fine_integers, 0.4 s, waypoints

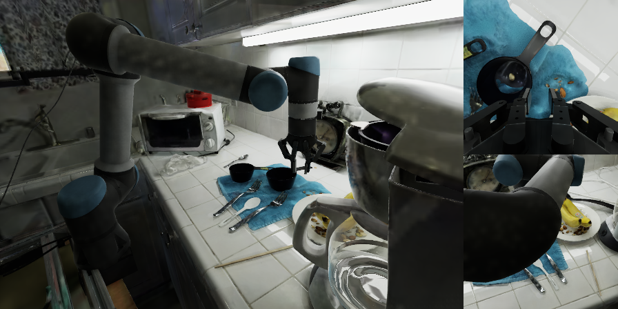R 557 -264 88, 0 0 -100, 53 -85 0, 26. Camera 68 -681 402, 48 79 -39, 83 -55 -8
55669,-26393,8765,30146,8708,6,2626

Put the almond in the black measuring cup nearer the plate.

56595,-30823,8365,30239,8697,-100,2636
